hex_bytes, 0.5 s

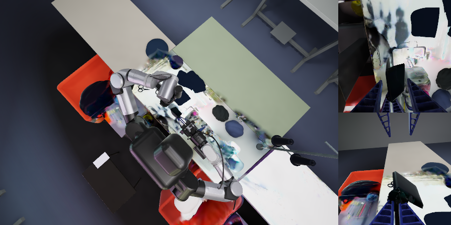R 65 1011 123, -66 9 74, 75 6 66, 9. L 5 933 212, 0 100 0, 75 -1 67, 40. Camera 1334, 0 99 15, 100 0 0

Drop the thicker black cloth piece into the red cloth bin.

73477E1F077A7B578EFFF81795EC0C7EB8867E79E0
